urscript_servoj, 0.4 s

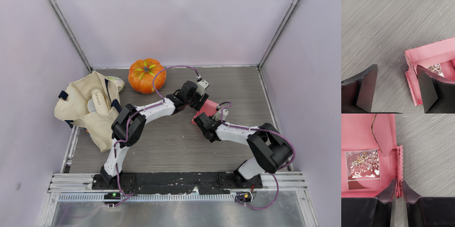R joints 39 87 38 -20 44 61, 274 -210 30, 63 -38 -67, -51 -86 1, 8. L joints -46 124 93 -3 -1 0, 407 -125 108, 58 -60 -55, -72 -69 -1, 65. Camera -168 12 962, 50 1 -87, -1 -100 -2
servoj([0.6747, 1.5182, 0.6564, -0.3440, 0.7665, 1.0589]) # right
rq_move(231) # right
servoj([-0.8081, 2.1567, 1.6304, -0.0552, -0.0149, 0.0074]) # left
rq_move(66) # left

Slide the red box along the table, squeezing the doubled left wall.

servoj([0.6577, 1.4990, 0.6370, -0.3201, 0.7560, 1.0243]) # right
rq_move(238) # right
servoj([-0.8696, 2.0230, 1.4787, -0.1159, -0.1171, -0.0778]) # left
rq_move(67) # left
